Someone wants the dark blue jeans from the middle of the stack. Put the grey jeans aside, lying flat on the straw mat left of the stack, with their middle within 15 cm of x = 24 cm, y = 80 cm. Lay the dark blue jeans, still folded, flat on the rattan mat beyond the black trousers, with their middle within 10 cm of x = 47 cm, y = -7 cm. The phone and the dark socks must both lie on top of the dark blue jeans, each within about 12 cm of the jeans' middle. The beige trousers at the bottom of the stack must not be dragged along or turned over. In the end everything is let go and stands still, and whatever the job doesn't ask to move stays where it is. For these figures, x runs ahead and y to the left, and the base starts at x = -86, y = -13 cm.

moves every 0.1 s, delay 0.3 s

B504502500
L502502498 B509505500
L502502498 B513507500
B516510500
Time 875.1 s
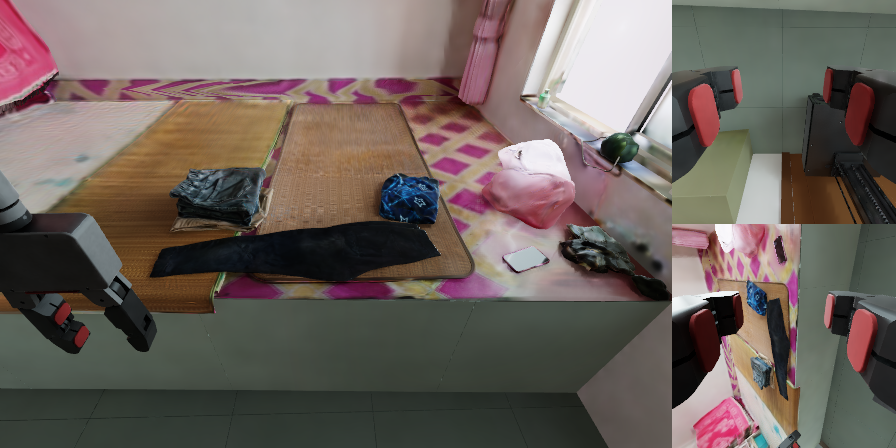C539 R621572279497563577498577437106e660558183 L391637331501600502600499498106e353573299 E500539

B517511500
B517511500
B517511500
B517511500
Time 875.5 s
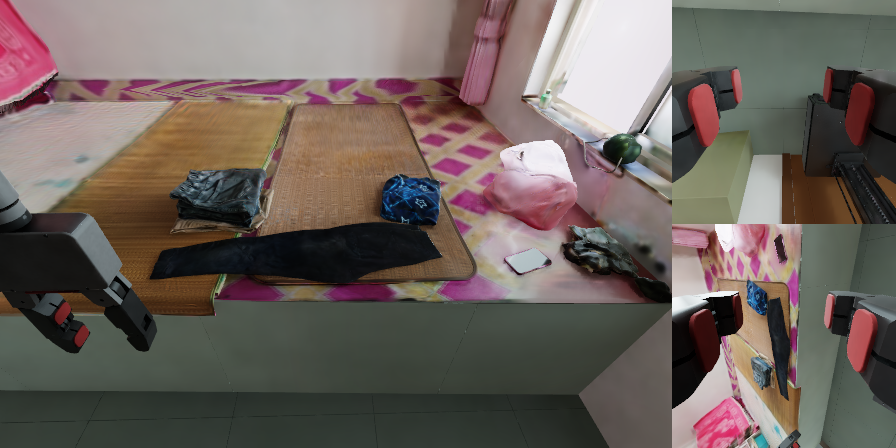C539 R621574283497563577498577436106e660560188 L390638335501600502600499498106e352575303 E500539

B517511500
B518511500
B518511500
B518511500
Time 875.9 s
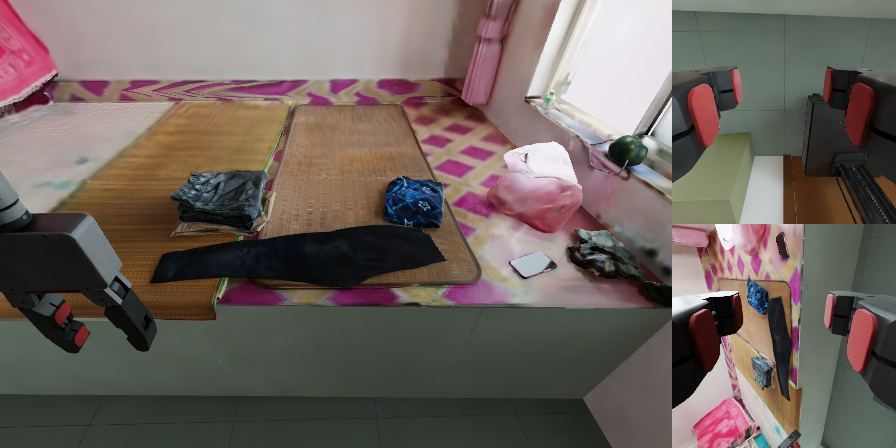C539 R624573279497563577498577436106e662559183 L394638333501600502600499498106e355574301 E500539

B518511500
B517511500
B517511500
B517511500
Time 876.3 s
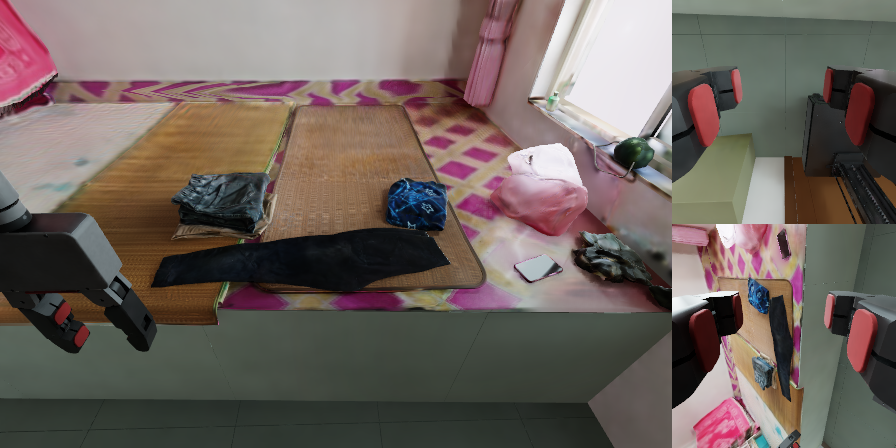C539 R622569278497563577498577436106e661555182 L392634331501600502600499498106e354571299 E500539

B517511500
B518511500
B518511500
B518511500
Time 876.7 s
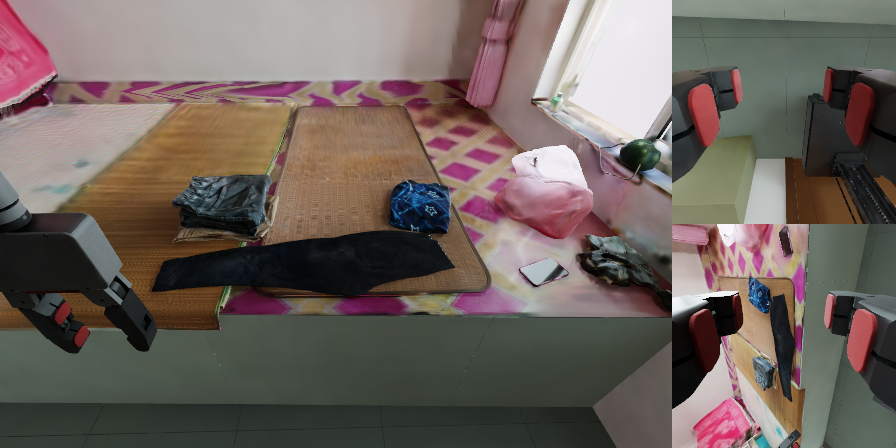C539 R622576280497563577498577436106e660562185 L392640334501600502600499498106e353577302 E500539

B518511500
B517511500
B517511500
B517511500
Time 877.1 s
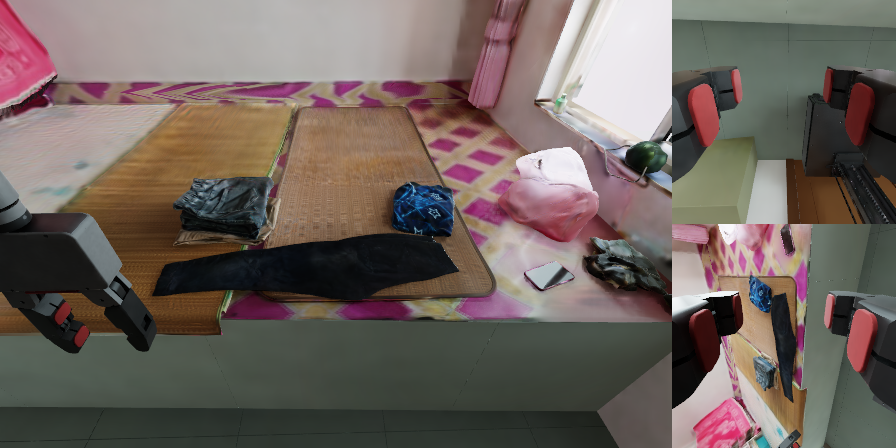C539 R625571282497564577498577436106e664557186 L395636334501600502600499498106e357572303 E500539

B517511500
B517511499
B518511499
B518511500
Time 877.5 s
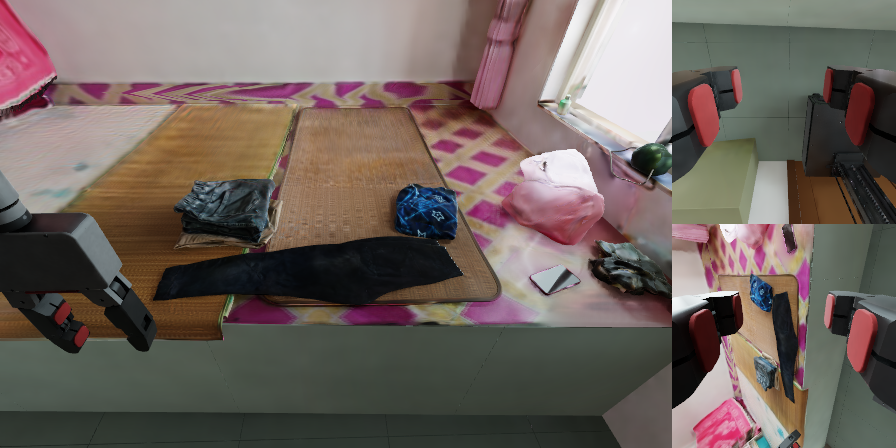C539 R624574282497564577498577436106e663560187 L393638334501600502600499499106e355575302 E500539

B518511500
B518511500
B517511500
B517511500
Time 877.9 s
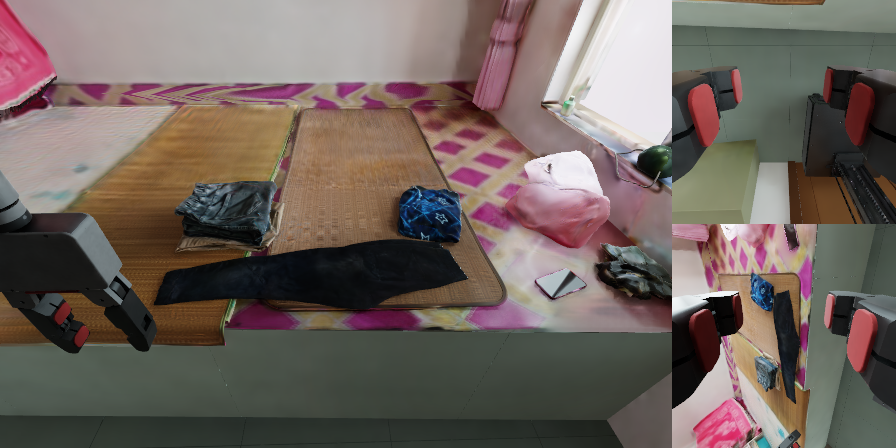C540 R623575283497564577498577436106e662561188 L393640336501600502600499498106e354576304 E500539

B517511500
B517511500
B517511500
B518511500
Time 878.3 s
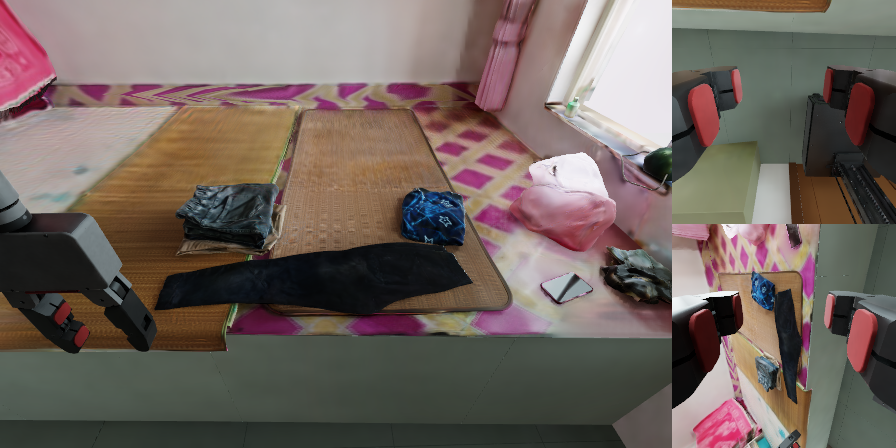C539 R627576283497564577498577436106e666562187 L398641337501600502600499497106e359577306 E500539

B518511500
B518511500
B518511500
B517511500
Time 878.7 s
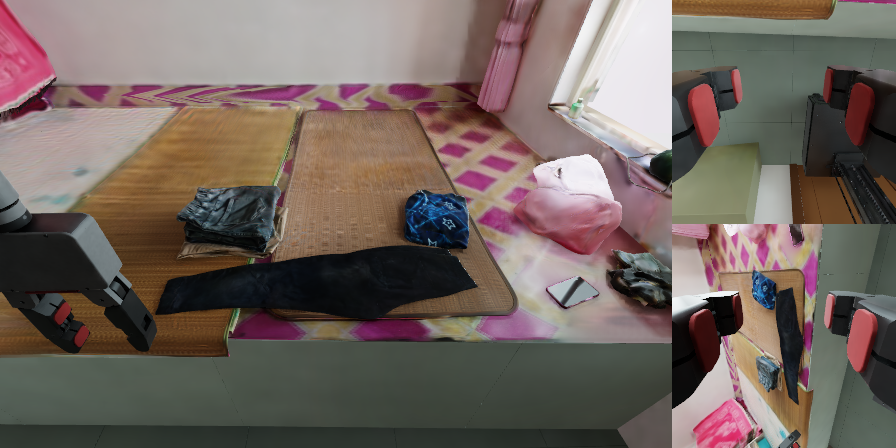C539 R623573280496564577499577436106e663559185 L393638332501600502600499499106e355574300 E500539

B517511500
B517511500
B517511499
B517511500
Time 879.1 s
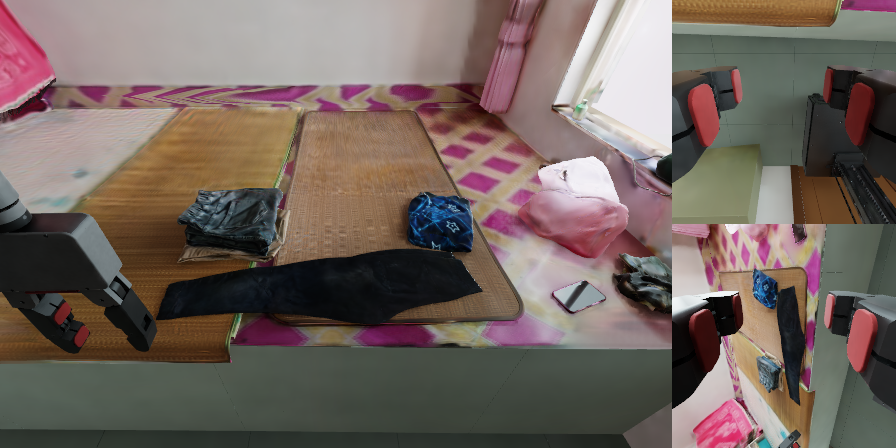C539 R622572281497564577498577436106e661558185 L392637334501600502600499498106e354573302 E500539

B518511500
B518511500
B518511500
B518511500
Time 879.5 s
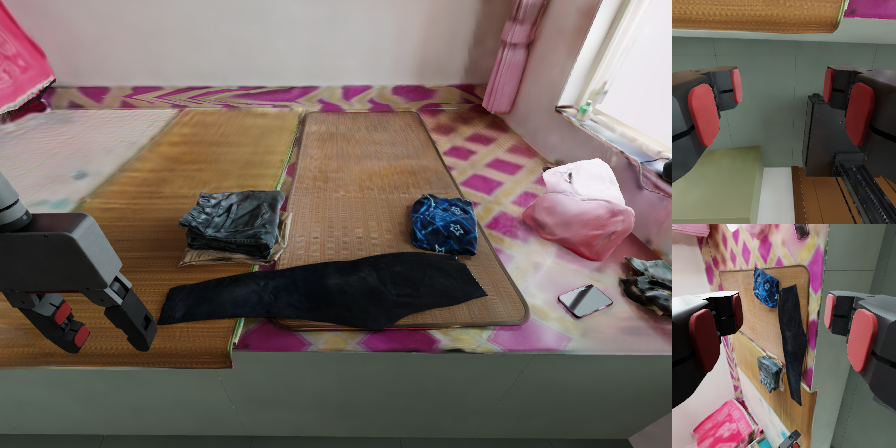C539 R627575282497564577498577436106e666561186 L397640334501600502600499498106e358576302 E500539

B517511500
B517511500
B517511500
B517511500
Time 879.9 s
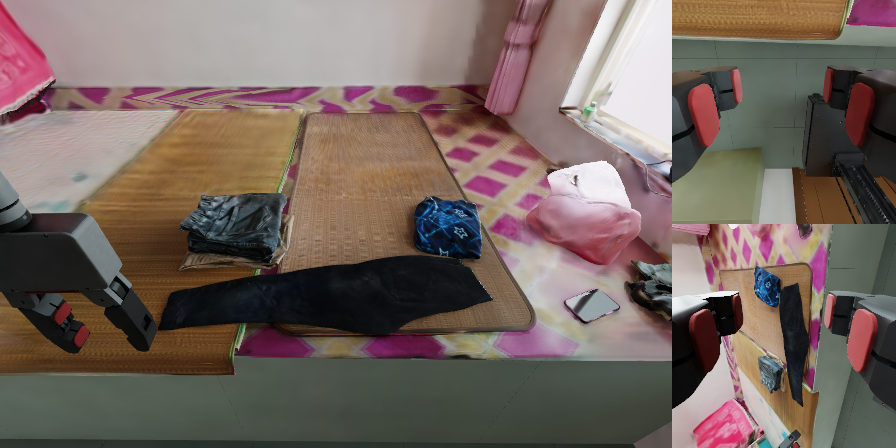C539 R621574279497564577498577436106e660560184 L391639332501600502600499498106e353575300 E500539

B518511500
B518511500
B518511500
B517511500
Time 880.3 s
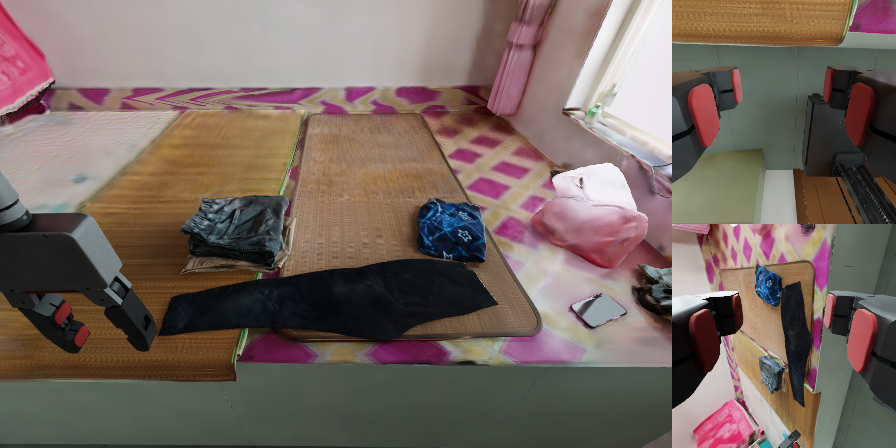C538 R623572279499564577497577436106e659558182 L394637336501600502600499496106e355573305 E500539

B517511500
B517511500
B517510500
B518511499
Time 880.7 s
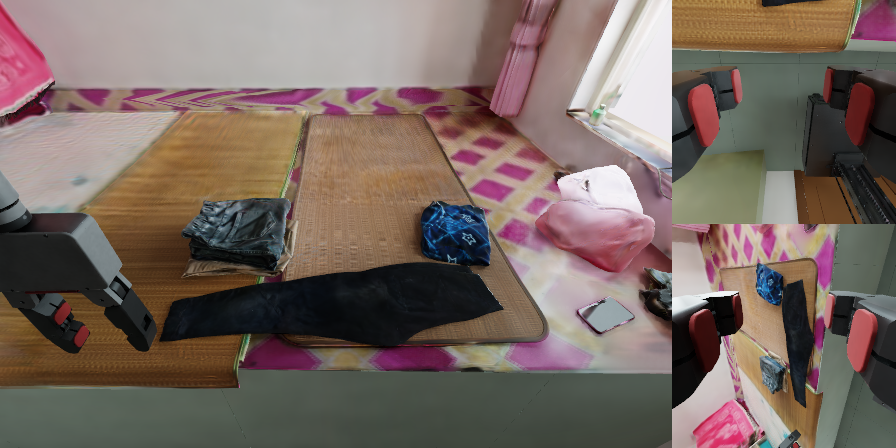C538 R624573282497564577498577436106e662559186 L394638335501600502600499498106e355574303 E500539

B518511499
B518511500
B517511500
B517511500
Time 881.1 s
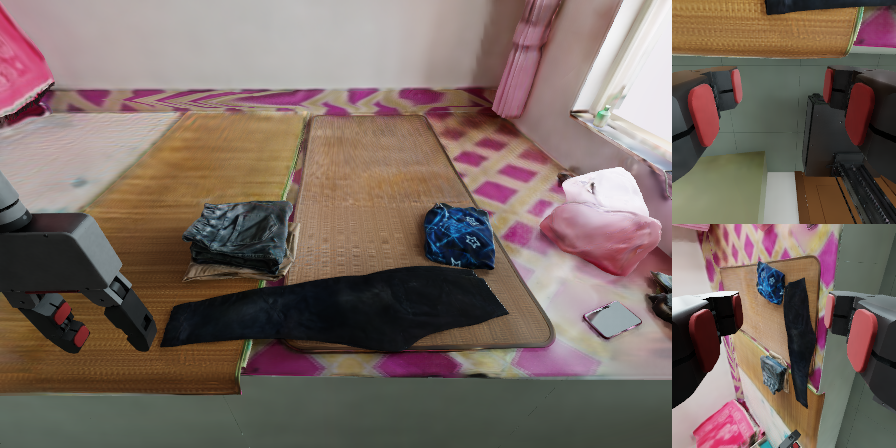C539 R624573280498564577497577436106e662559184 L394638335501600502600499497106e356574304 E500539

B517511500
B517511500
B518511500
B518511500
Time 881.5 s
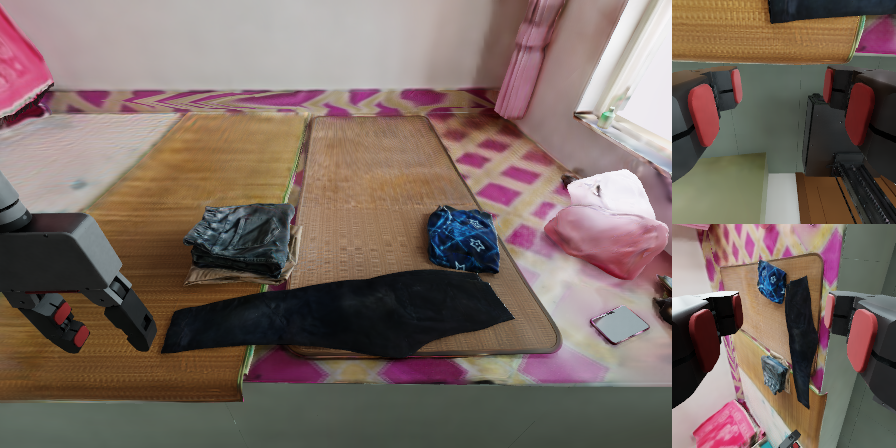C539 R624573279497564577498577436106e663559183 L394638332501600502600499498106e356574301 E500539

B518511500
B517511499
B517511500
B517511500
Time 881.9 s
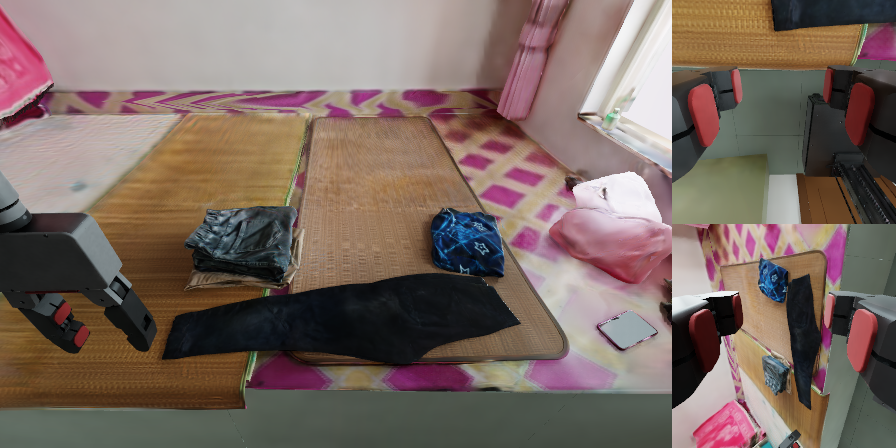C539 R623574279496564577499577436106e663560183 L393639329501600502600499499106e355575297 E500539

B517511500
B518511500
B518511500
B518511500
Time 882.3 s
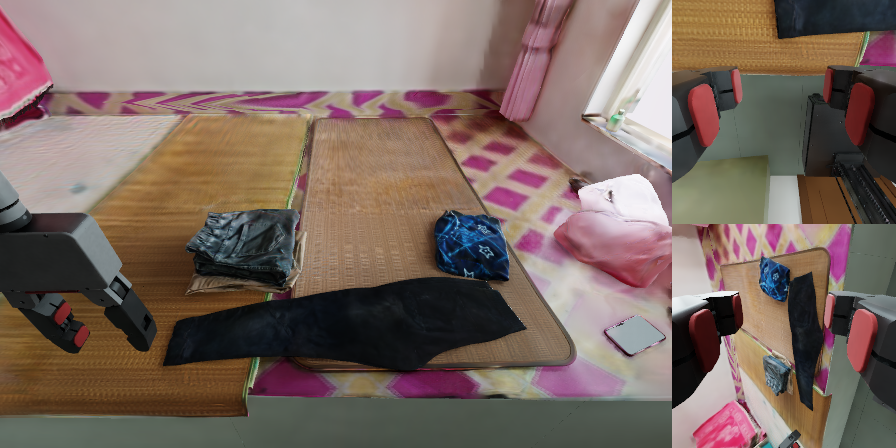C539 R628574277497564577498577436106e666560182 L398639331501600502600499498106e360575299 E500539

B517511500
B517511500
B517511499
B517511499
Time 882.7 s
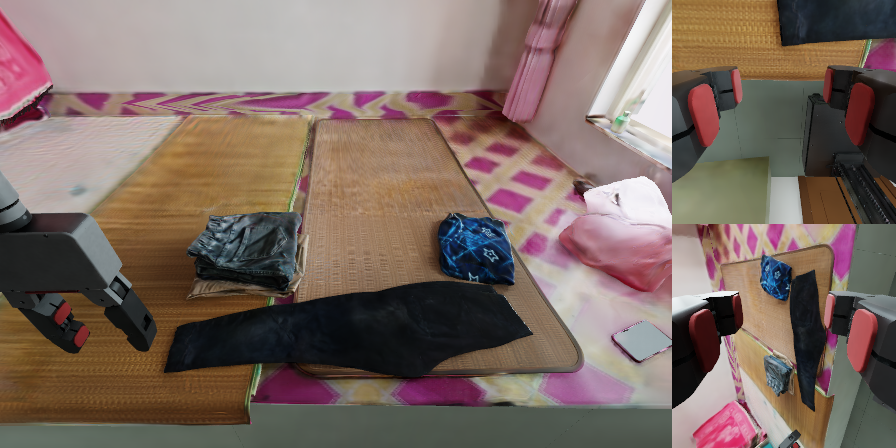C538 R623574285497564577498577436106e662559190 L393638337501600502600499498106e355575305 E500539

B518511500
B518511500
B518511500
B518511500
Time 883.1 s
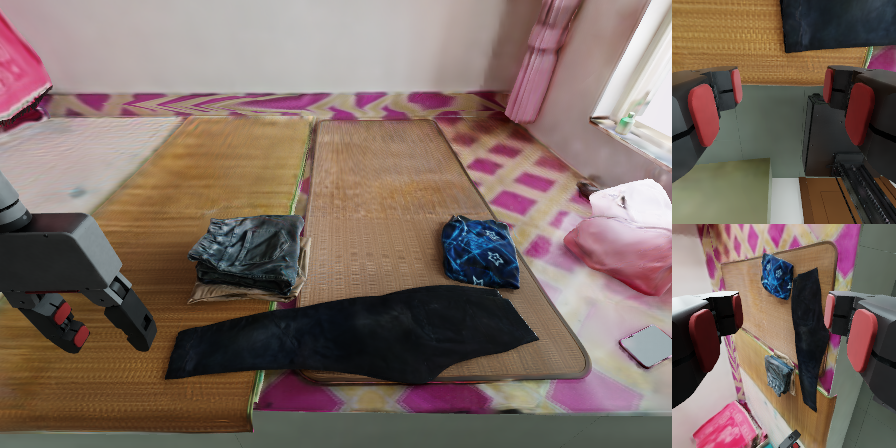C539 R623569281496564577499577436106e662555185 L393634332501600502600499499106e355570300 E500539

B517511500
B517511500
B517511500
B517511500
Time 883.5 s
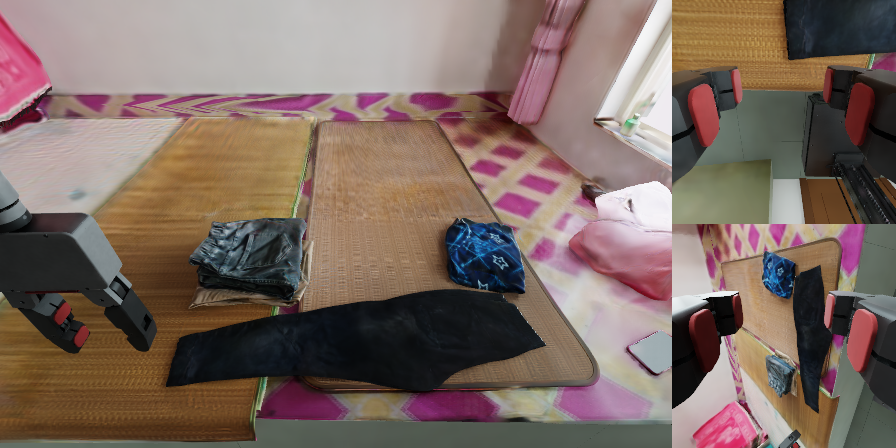C540 R623572281497564577498577436106e662558186 L393637333501600502600499499106e355574301 E500539

B518511500
B518511500
B518511499
B518511499
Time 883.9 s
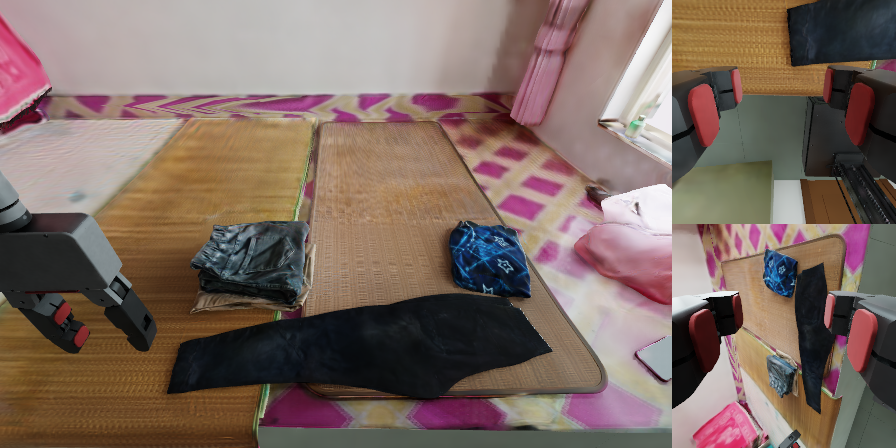C539 R623572282497564577498577436106e662557186 L393636335501600502600499498106e355573303 E500539

B517511500
B517511500
B517511500
B517511500
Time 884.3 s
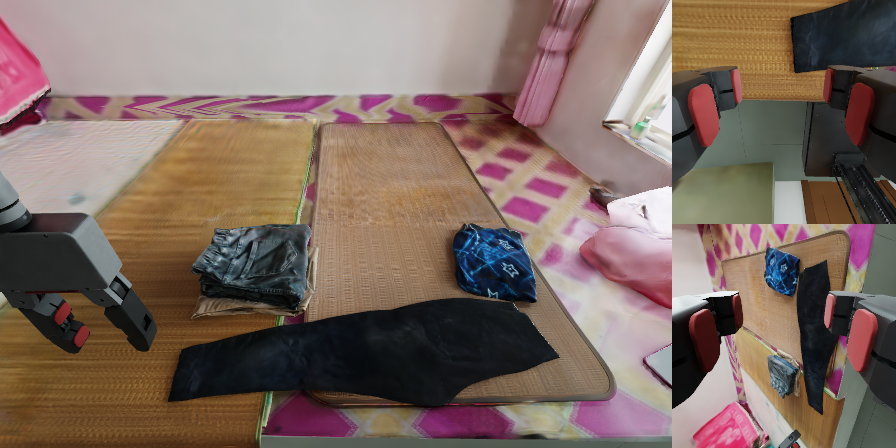C539 R625572280498564577498577436106e663558184 L396637335501600502600499497106e357573304 E500539

B517511500
B517511500
B518511500
B518511500
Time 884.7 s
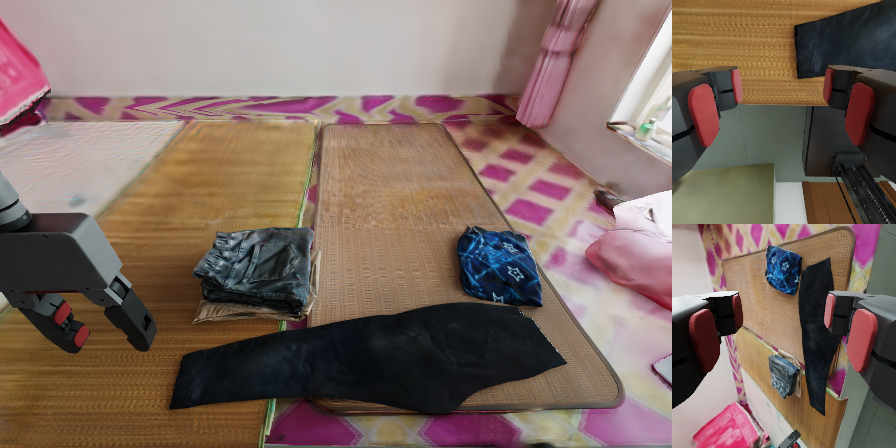C539 R622573282497564577498577436106e661559186 L392637334501600502600499498106e354574302 E500539

B518511499
B513508500
B509506500
B505503500
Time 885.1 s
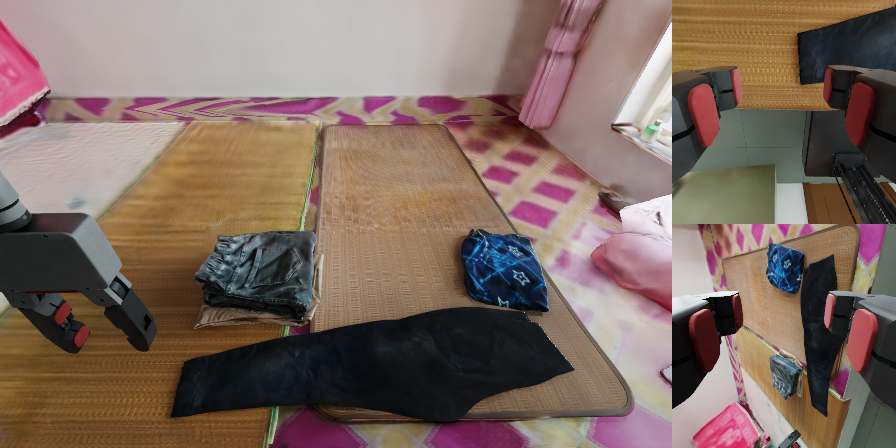C539 R624572282497564577498577436106e663558186 L394637334501600502600499498106e356573302 E500539

hold
hold
hold
hold
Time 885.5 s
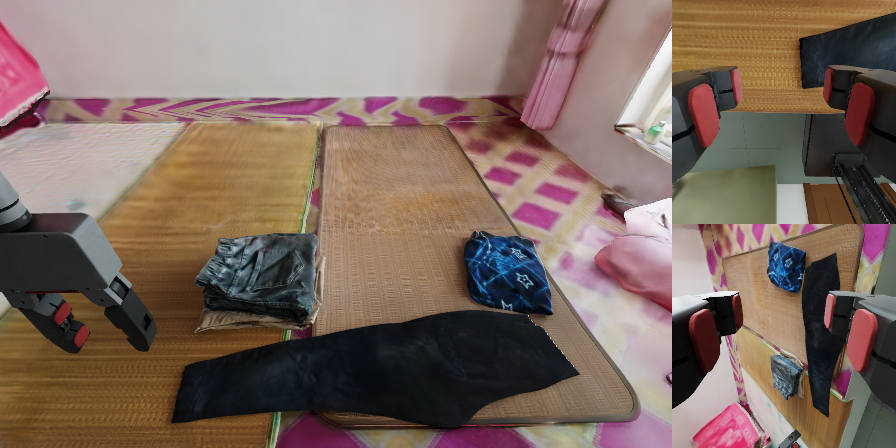C539 R622569279497564577498577436106e661555183 L392633331501600502600499498106e353570299 E500539

R500500507 L498501505501499497500
R501501513 L497503510502497494500
R501501529500498501500e517497523 L495506515503495491500e472497479
R502502543500496501500e522497533 L493507519503495489500e468498473
R497508555500495502500 L492507521504495489500
R493514561500495502500 L493508521504494489500
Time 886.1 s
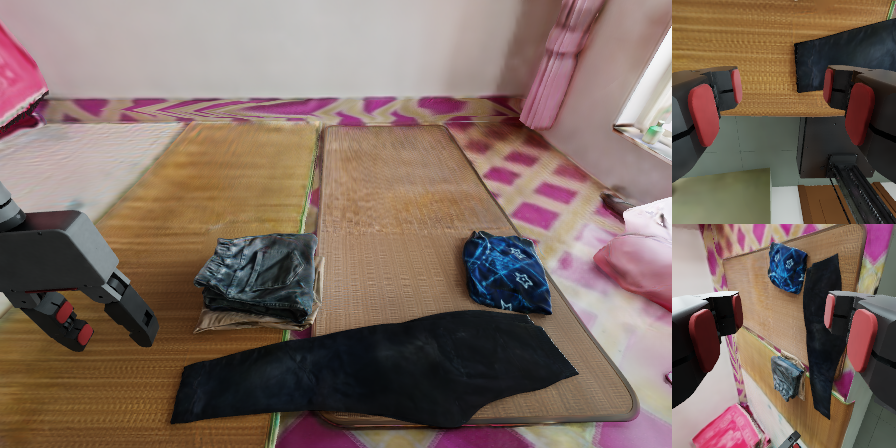C539 R622569283497563577499577436106e662554184 L392634333507600504600493501106e350571296 E500539

R487521563502495502500e418461427 L493508520504494488500
R483530559502496501500e364410428 L493509520504494488500
R486529564503499502500e366391480 L494509521504494488500
R491526575505500502500e432412532 L495509521504495488500
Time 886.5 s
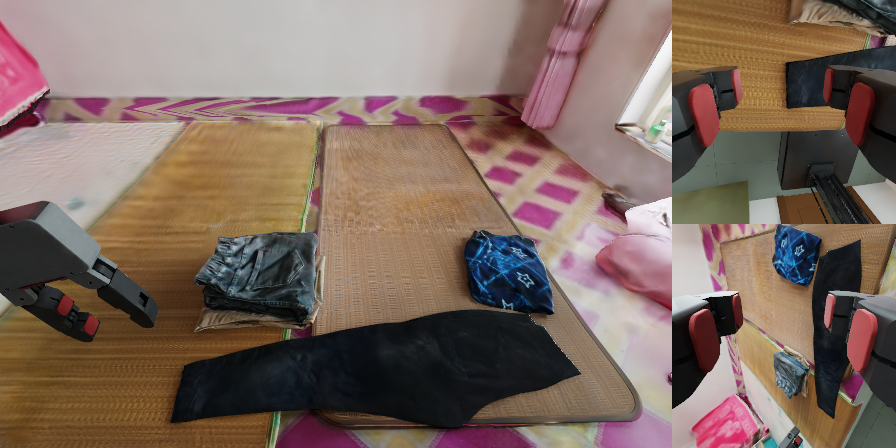C539 R619572305488564576503576436106e657547184 L389636342523597510597477508106e340573286 E500539

R488531569504499500500e493449556 L495509520504495488500
R473535556502496501500 L495510519504495488500
R466534551502495501500 L496510519504495488500
R464534550502494500500 L497510519504494488500
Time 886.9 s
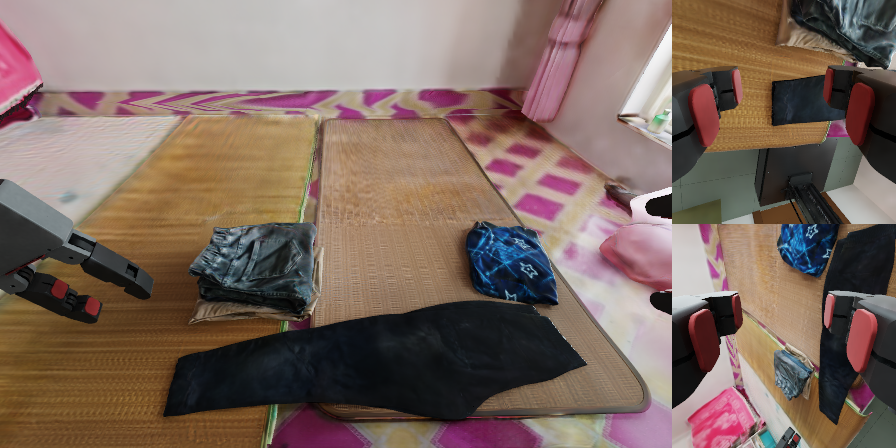C539 R611580332483562576505578438106e621512179 L386634354538591518590459513106e336579285 E500539

R460533548502494500500 L498510518504494488500
R458531546503494500500e505485573 L498509517504495488500
R456532545503494500500 L499511518504495488500
R454530544503494499500 L500511519504494487500
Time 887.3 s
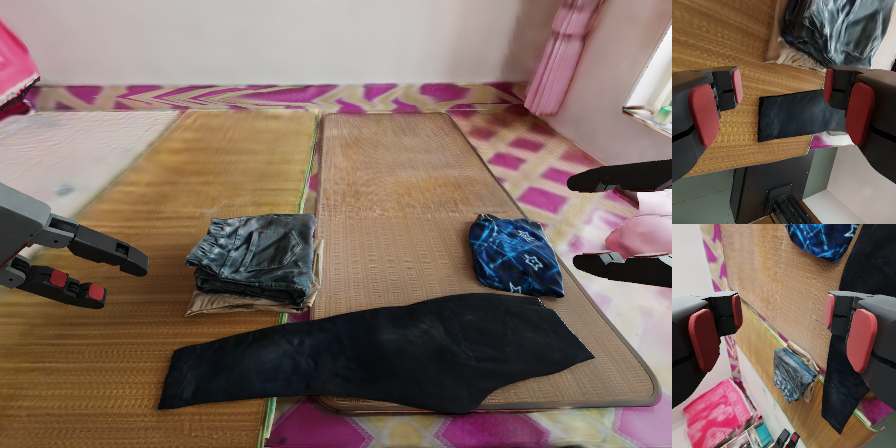C538 R600581355477560576510580440106e629491207 L387626364552581526581443517106e336578283 E500539

R452530543503493499500 L502512519505494486500
R452530542503493499500 L503512518505494486500
R451530540503493500500 L504513517505494486500
R449530536503492500500 L504513517505494486500
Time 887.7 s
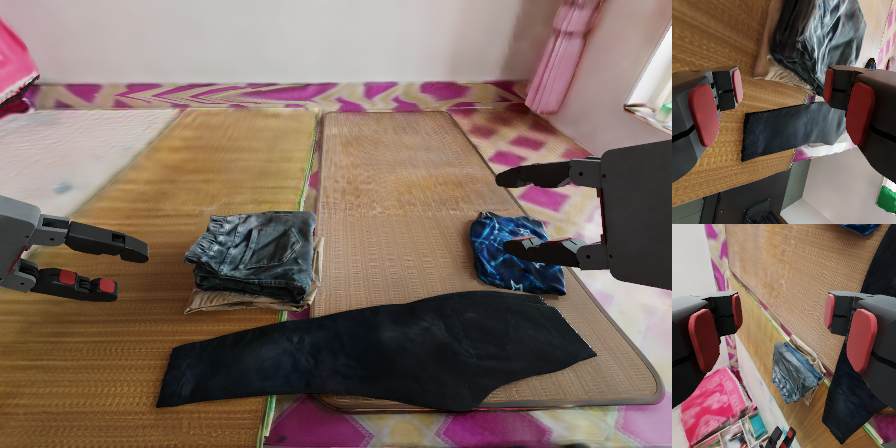C539 R582593371470557576516582445106e631487236 L387630367563569536567428519106e338588273 E500539

R448530533503492501500e467520565 L505513516505494486500
R446530530503491501500e462523559 L506513516505494486500
R441530524504489501500 L506513516505494485500
R441530522504490502500 L506512516506493486500
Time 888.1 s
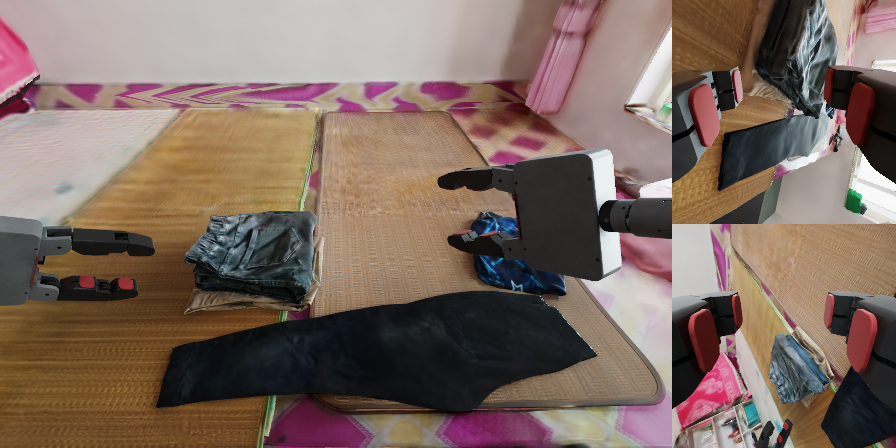C539 R561605388462553576522585451106e625492268 L388635374572552546549415518106e342600269 E500539

R439530519504490503500 L506512516506493486500
R438530516504489503500 L507513515505494486500
R437530513504489503500 L505509512504496489500
R437530512504489503500 L504506509503497492500
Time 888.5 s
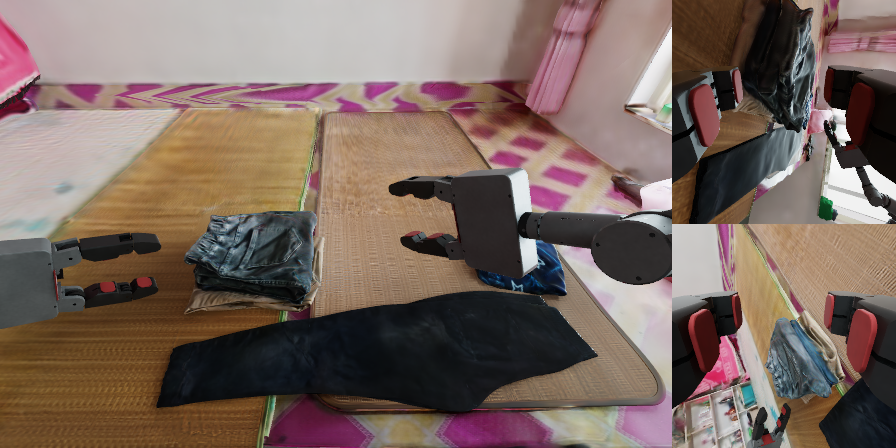C539 R538616400450548572526588460106e614505290 L391640381576532557529405514106e349609266 E500539

R445526510503490503500 L502503505501498496500
R453523509503492503500 L501500502
R468515506502494502500
R480511502501496501500
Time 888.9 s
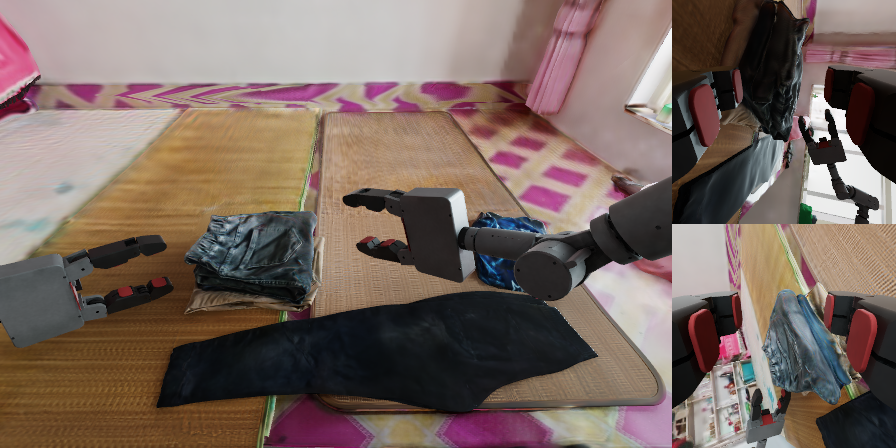C539 R512628406438541566528591470106e607524305 L393644385576518562515402511106e354613267 E500539

R492504501
R497501500
hold
hold
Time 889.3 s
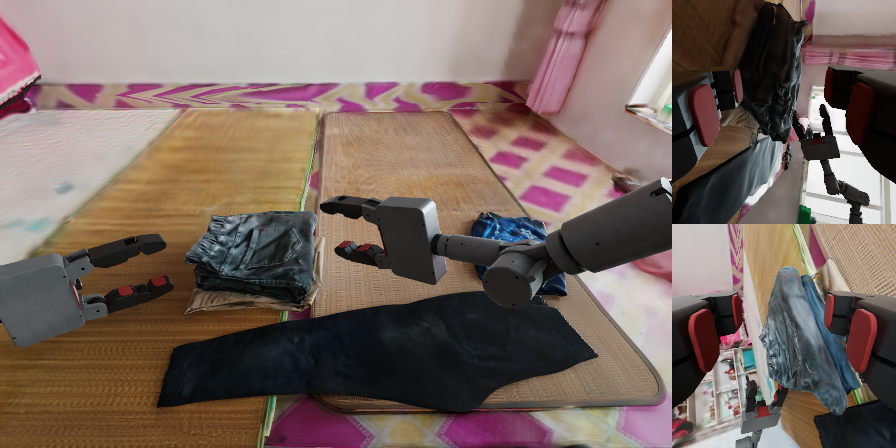C539 R501633409432538563528593475106e604536310 L393644386576518562514402511106e354613267 E500539

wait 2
L503504506
L507507512
R494503501 L511510518
R488505502 L513513522
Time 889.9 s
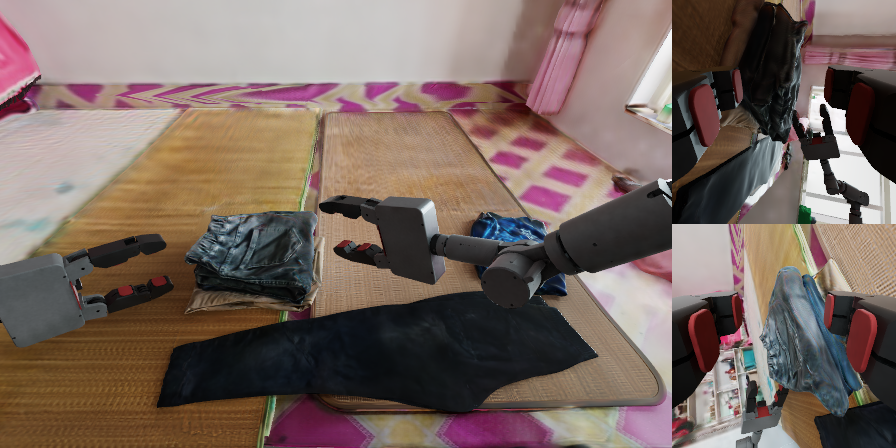C539 R500633409432538563528593475106e603536310 L393644386576518562514402511106e354613267 E500539

R482507502 L512511520
R479508503 L510508516501500500500
R476507503 L505504509
R476506502 L502501503
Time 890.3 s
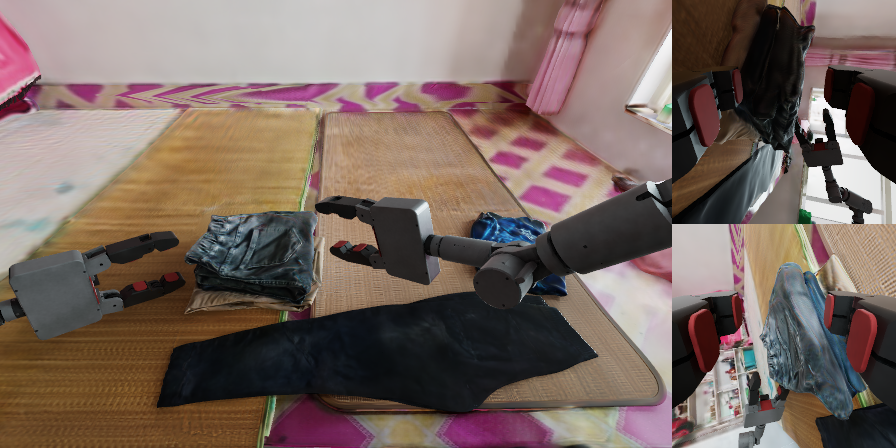C539 R497634409432537563527593475106e600538310 L398648393576518563514402511106e355610273 E500539

R475504501
R473503500
R472501499
R472501498
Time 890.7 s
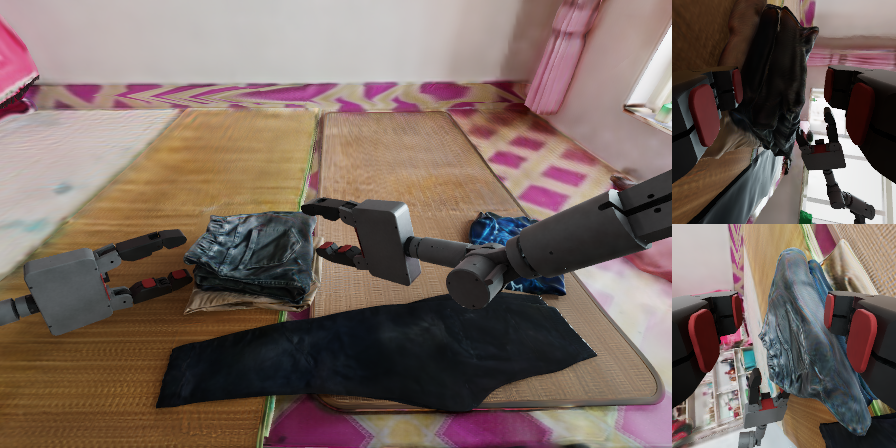C539 R487636411432537563527593475106e592541311 L400649397576517563513401510106e356608277 E500539

R473501499
R473501499
R472501499
R472501499
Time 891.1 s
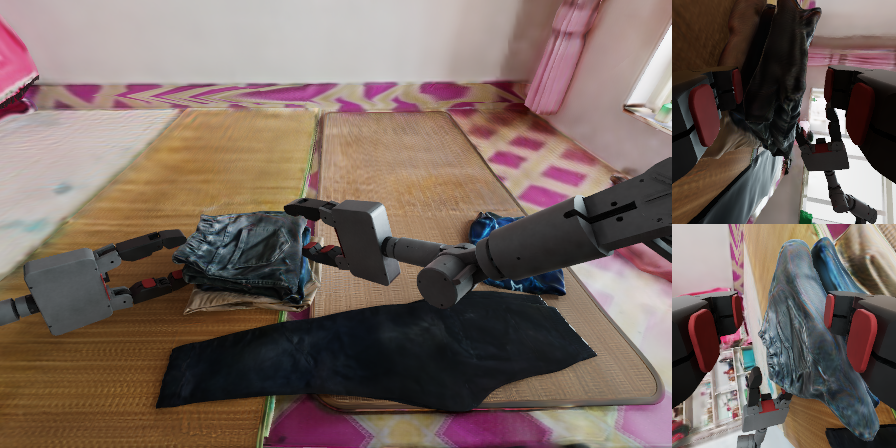C539 R476637411432537563528593475106e583543310 L400649397576517563514401510106e356608277 E500539

R476501498
R481500499
R490500499e498505500 L500500500500500500460
R497501499e503503502 L500500500500500500460
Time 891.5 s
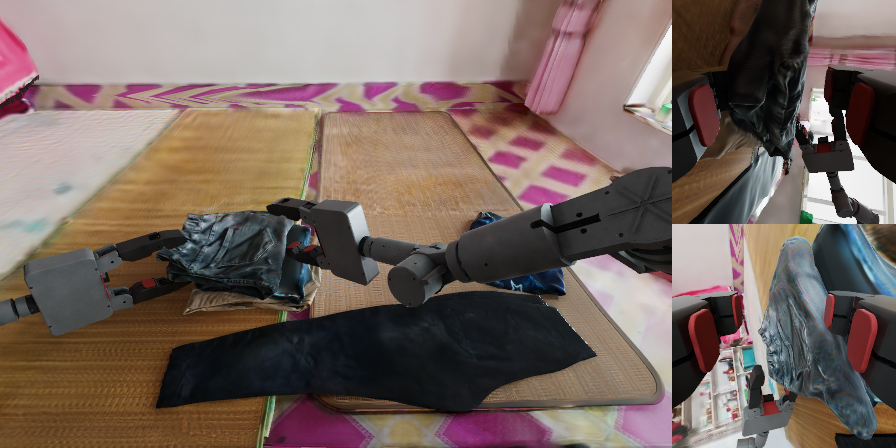C539 R465637411432537563528593475106e575546308 L399650397576517563514401510106e356608277 E500539

L500500500500500500460
L500500500500500500460
L500500500500500500476
L500500500500500500493
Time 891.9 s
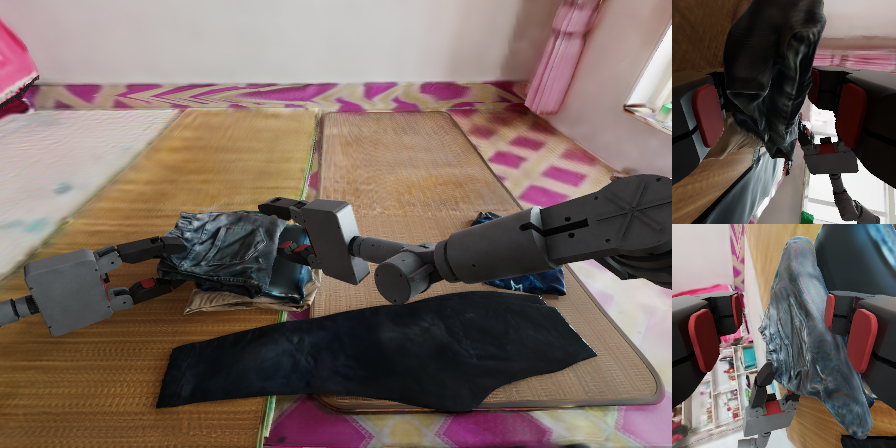C539 R461636411431537563528593476106e573548308 L399650397576518563514402511051e356608277 E500539

hold
hold
hold
R505499500
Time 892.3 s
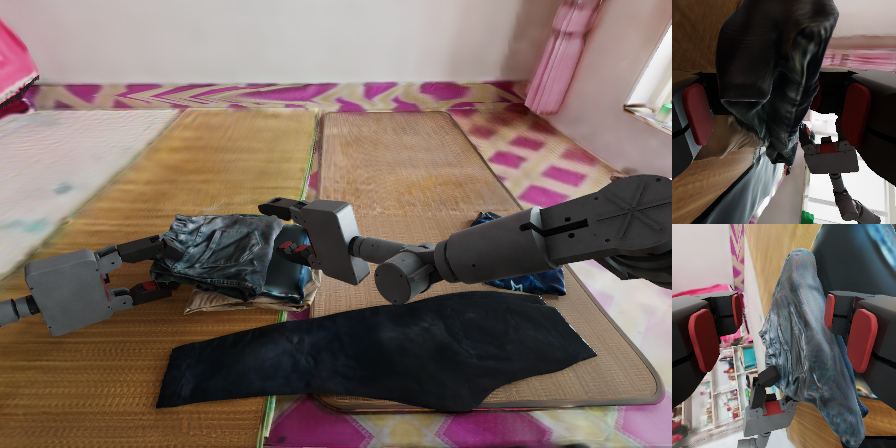C539 R461636411431537563528593476106e574547308 L400650397576518563514402510012e356608277 E500539

R510497499
R520494497
R527491497
R531491498
R530491498
R523493498
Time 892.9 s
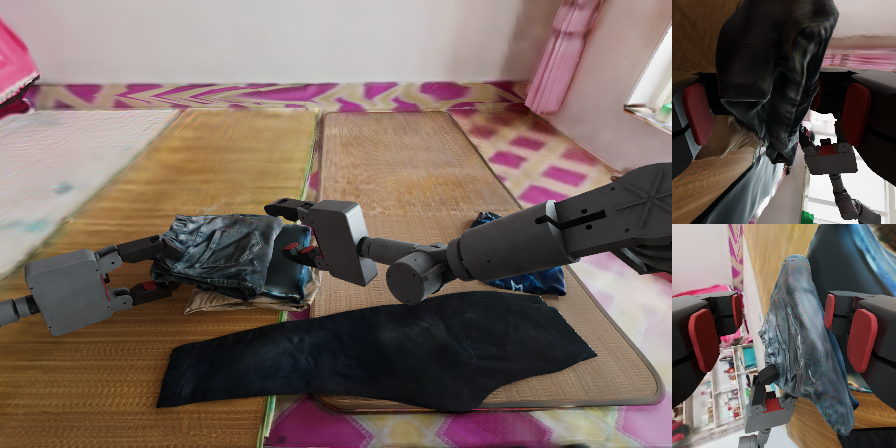C539 R467635409431538562528593474106e578544308 L400650396576518563514402511012e356608277 E500539

R516494499e518494502
R508497500e512498502
R502499500
hold
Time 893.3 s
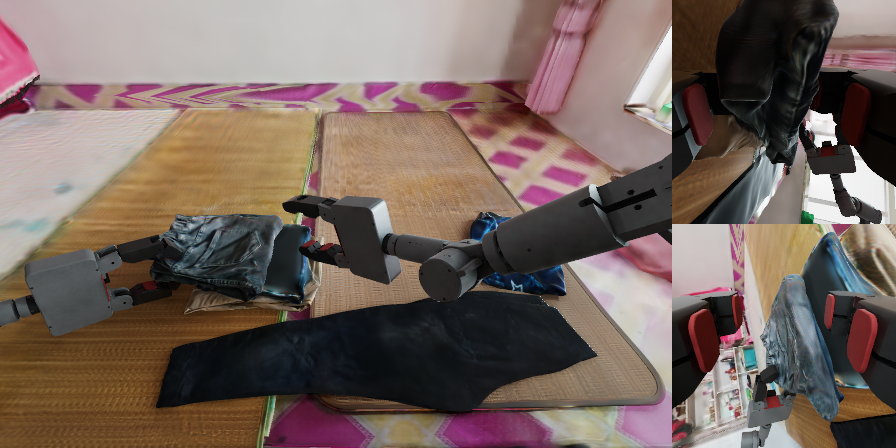C539 R478632408432537563527593475106e587539310 L400650397576518563514402511012e356608277 E500539

hold
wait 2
R506501495 L499494499
R511500490 L497487499
R518500483 L495474499
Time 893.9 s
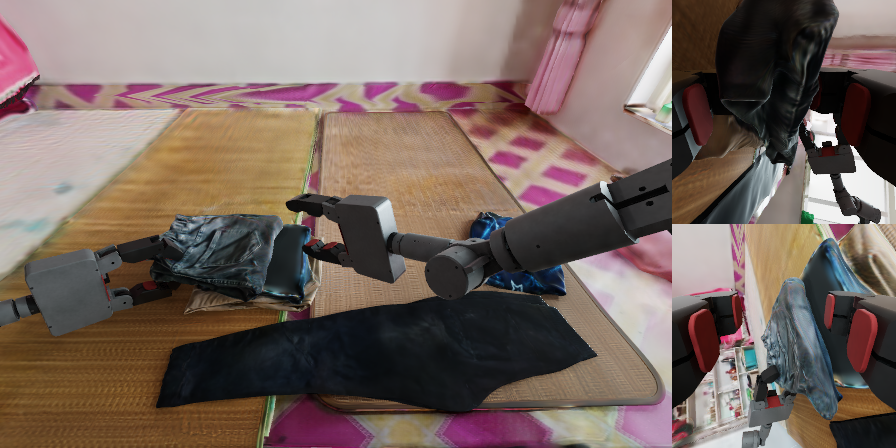C539 R479632408432537563527593475106e589538310 L400650397576518563514402511012e356608277 E500539

R525499479 L493464498
R528501478 L491461497
R527501478 L489463497500499500497
R523506480 L483469495500498500497
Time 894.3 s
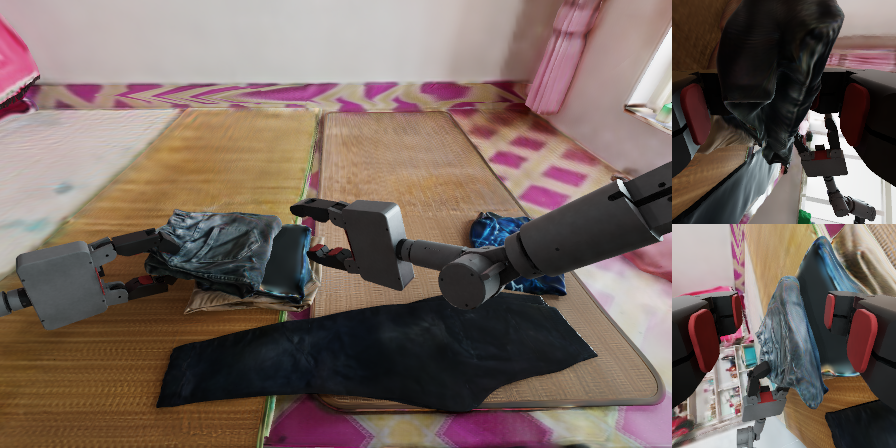C539 R484632402431537562527593475106e593536309 L399642396576518562514402511010e356610275 E500539

R521509483502500501500 L478475492499497501497
R517515486502500502500 L469482489498495502497
R514519487502500503500 L461489486498494502497
R511522489503500503500 L454496484498494502497
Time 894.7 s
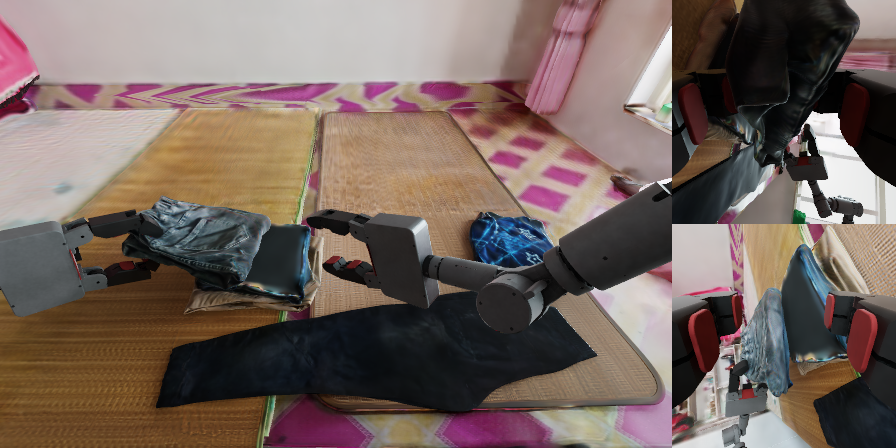C539 R494633393431537563527593475106e600534309 L393628394575518564514402511005e353610271 E500539

R510525491503500503500 L452500483498493502497
R509527492503500504500 L451501482497492502497
R508528493503500504500 L451501482497492502497
R507524493502500503500 L450501482497493502497
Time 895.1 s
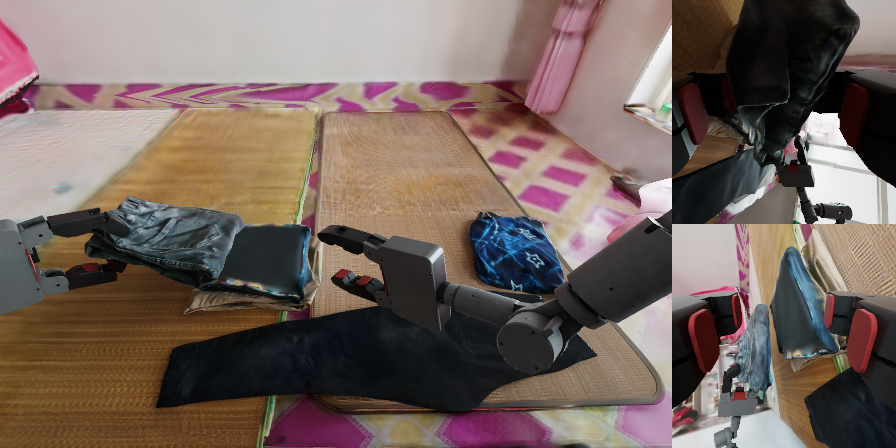C539 R500641388430532564524595479106e605544312 L376624388569522569516403516005e347609264 E500539

R505518494502500502500 L450501482497493502497
R502510497 L450500482498492502497
R500503499 L451500482498492502497
L452503482497493502497
